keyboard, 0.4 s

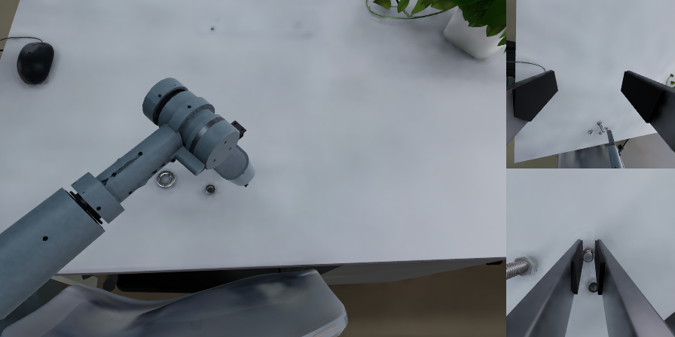R -8 591 273, 21 95 22, 72 0 -69, 14. L -375 405 642, 31 94 13, 88 -33 34, 88. Camera 631, 6 91 40, 100 -6 0

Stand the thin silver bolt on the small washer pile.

R> a1 r6 s2 x14
